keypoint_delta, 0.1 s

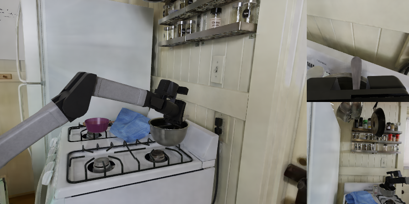R 126 248 812, 56 38 73, 79 3 -62, 10. Camera 380, 1 18 98, 100 -4 0

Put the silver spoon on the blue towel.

R491433493511477502503475509
